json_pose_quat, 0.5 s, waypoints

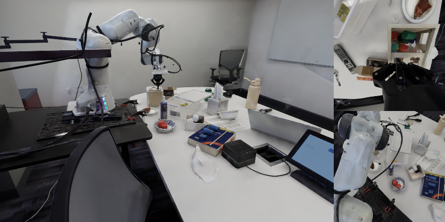R 520 475 141, 1 0 -100, -97 26 -1, 0. Camera -42 -1002 580, 37 84 -39, 92 -40 0
{"arm": {"position": [0.520, 0.475, 0.141], "rotation": [0.003, -0.609, 0.793, -0.004], "gripper": 0.000}}

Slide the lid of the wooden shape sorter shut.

{"arm": {"position": [0.511, 0.452, 0.136], "rotation": [-0.001, -0.613, 0.790, 0.000]}}
